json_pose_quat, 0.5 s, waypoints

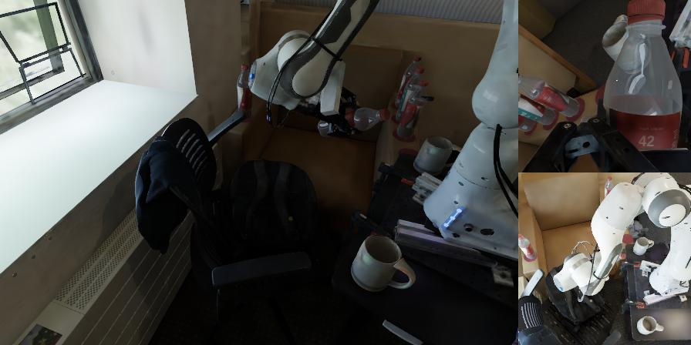R 301 -90 153, -67 -61 -43, -28 74 -61, 63. Camera 119 683 588, 43 -63 -65, -82 -57 1
{"arm": {"position": [0.301, -0.090, 0.153], "rotation": [0.395, -0.002, -0.844, 0.363], "gripper": 0.063}}

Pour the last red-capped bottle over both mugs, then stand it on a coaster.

{"arm": {"position": [0.212, -0.311, 0.113], "rotation": [0.691, 0.072, -0.695, 0.184], "gripper": 0.022}}
